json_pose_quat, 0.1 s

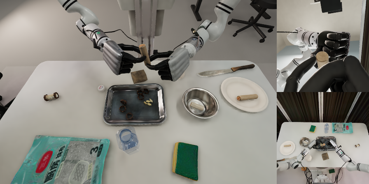R 405 -1 203, -19 95 23, 97 16 18, 20, tips -32 95 116, -51 113 136, -39 71 78, -49 76 61, -64 78 50. L 410 12 174, -19 -97 14, 97 -16 18, 20, tips 19 96 118, 42 116 141, 33 73 79, 47 77 69, 61 81 58. Camera 719 7 469, -53 -6 -84, -5 100 -4
{"right": {"position": [0.405, -0.001, 0.203], "rotation": [0.558, -0.347, -0.516, -0.550], "gripper": 0.020, "thumb": [-0.032, 0.095, 0.116], "index": [-0.051, 0.113, 0.136], "middle": [-0.039, 0.071, 0.078], "ring": [-0.049, 0.076, 0.061], "little": [-0.064, 0.078, 0.050]}, "left": {"position": [0.410, 0.012, 0.174], "rotation": [0.532, 0.540, 0.371, -0.536], "gripper": 0.020, "thumb": [0.019, 0.096, 0.118], "index": [0.042, 0.116, 0.141], "middle": [0.033, 0.073, 0.079], "ring": [0.047, 0.077, 0.069], "little": [0.061, 0.081, 0.058]}}

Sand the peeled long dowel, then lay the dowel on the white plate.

{"right": {"position": [0.406, -0.001, 0.203], "rotation": [0.558, -0.351, -0.516, -0.547], "gripper": 0.042, "index": [-0.051, 0.112, 0.136]}, "left": {"position": [0.409, 0.012, 0.174], "rotation": [0.532, 0.540, 0.371, -0.537], "gripper": 0.000, "thumb": [0.019, 0.095, 0.119]}}
